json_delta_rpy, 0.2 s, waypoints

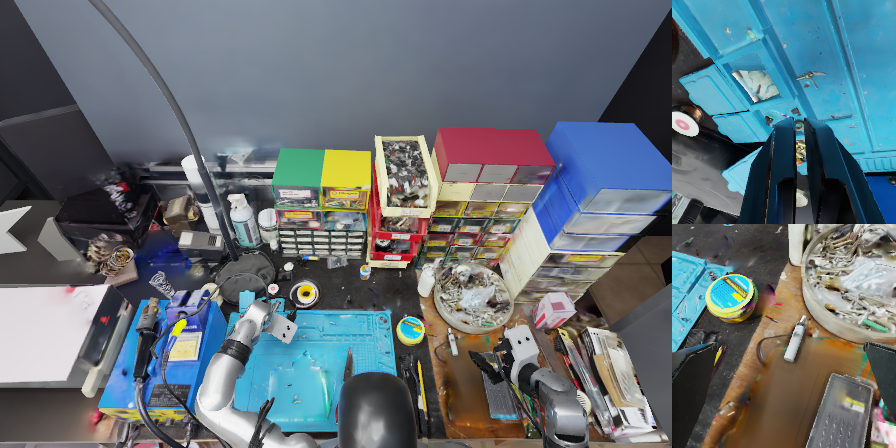R 228 -273 163, 73 35 -58, 38 -92 -7, 82. L 332 259 49, 28 10 -95, -88 43 -21, 5. Camera -74 66 935, 65 0 -76, 1 -100 0

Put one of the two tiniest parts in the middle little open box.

{"right": {"position": {"x": 0.0, "y": 0.1, "z": 0.0}}, "left": {"position": {"x": 34.0, "y": 25.9, "z": -8.8}, "rotation": {"roll": -0.1, "pitch": -4.1, "yaw": 5.2}, "grip": 0.00}}
